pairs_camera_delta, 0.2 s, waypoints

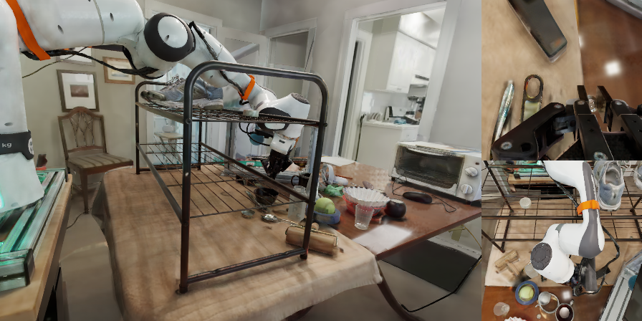R 124 65 1044, -21 78 59, 92 -4 38, 17. Camera 358, 7 -97 -23

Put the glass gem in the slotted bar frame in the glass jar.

position x=+9 y=-19 z=-38 rotation rx=-3.1 ry=-11.8 rz=-7.9 grip=-17
